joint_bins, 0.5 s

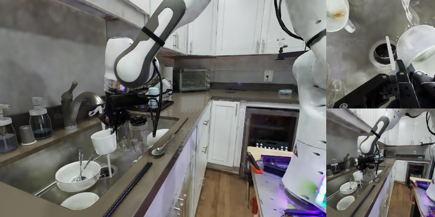R joints 8 23 -5 -118 -6 153 36, 642 26 39, 20 -6 -98, 44 90 3, 6. Camera 239 534 278, 35 -91 -23, -93 -36 0

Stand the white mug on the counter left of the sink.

146 110 131 123 118 114 149 0
